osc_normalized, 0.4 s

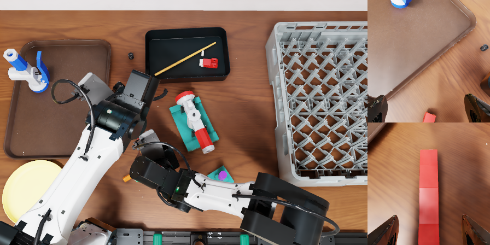R 243 141 53, 63 39 -67, 51 -86 -2, 53. L 322 232 208, 52 48 -71, 76 -63 13, 65. Camera 29 38 898, 34 1 -94, 1 -100 0

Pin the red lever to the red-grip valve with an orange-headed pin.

[0.016, 0.020, -0.034, -0.001, 0.008, 0.011, -0.19, 0.001, 0.003, 0.001, 0.001, 0.006, -0.001, -0.45]
